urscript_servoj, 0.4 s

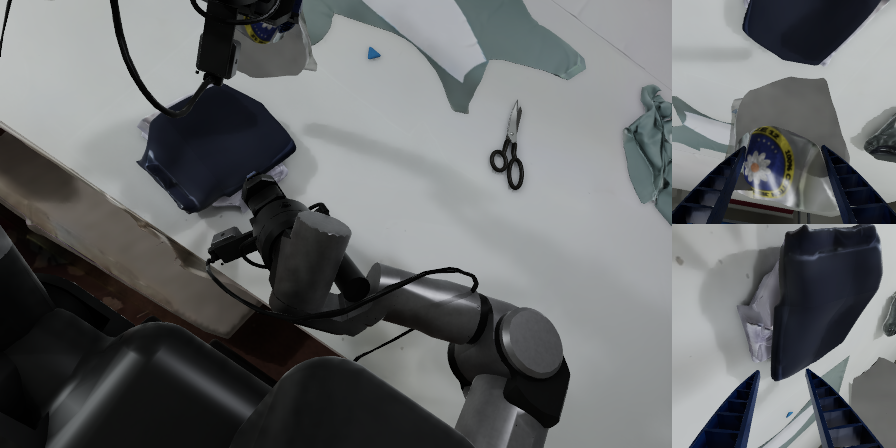R joints -86 -22 75 -111 137 -73 41, 332 173 134, 38 45 -81, 19 82 54, 45. L joints 41 138 60 -93 -69 -69 38, 473 306 326, 36 5 -93, -34 94 -8, 75. Camera 117 92 862, 31 -8 -95, 53 -81 24
servoj([-1.5041, -0.3819, 1.3038, -1.9378, 2.3825, -1.2760, 0.7108]) # right
rq_move(143) # right
servoj([0.7139, 2.4049, 1.0412, -1.6195, -1.2028, -1.2061, 0.6631]) # left
rq_move(68) # left

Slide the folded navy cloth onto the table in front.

servoj([-1.5241, -0.3535, 1.3150, -1.9013, 2.3712, -1.2487, 0.6746]) # right
rq_move(145) # right
servoj([0.7103, 2.4059, 1.0375, -1.6196, -1.2012, -1.2029, 0.6645]) # left
rq_move(168) # left
